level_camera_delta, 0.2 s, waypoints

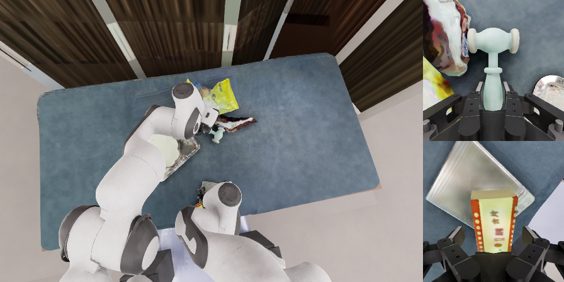R -21 969 -52, -23 96 -15, 53 -1 -85, 85. L -31 982 289, 17 98 -9, -44 0 -90, 27. Camera 1009, 0 97 23, 100 0 0

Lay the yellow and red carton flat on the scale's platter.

R498499499501502500500 L499500500500502500473
